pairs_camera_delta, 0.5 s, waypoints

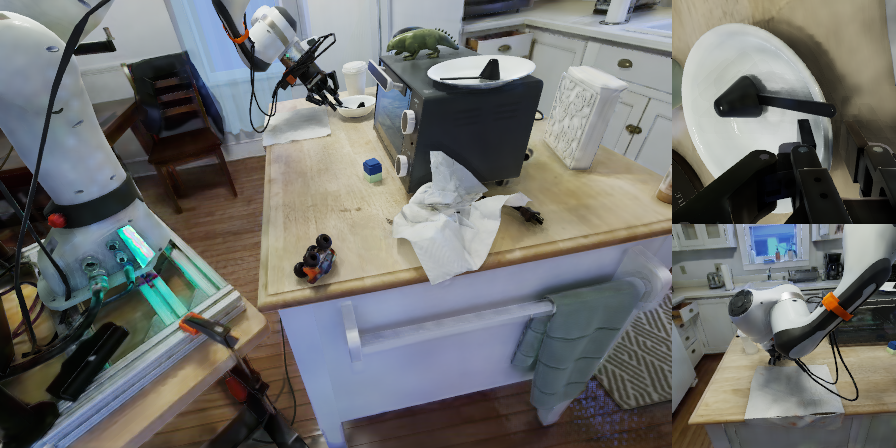R 2 -398 1090, 67 66 34, -71 44 55, 23. Camera 390, -11 -78 -61

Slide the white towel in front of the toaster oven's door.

position x=-27 y=-17 z=-17 rotation rx=+1.4 ry=+1.2 rz=+2.3 grip=-1
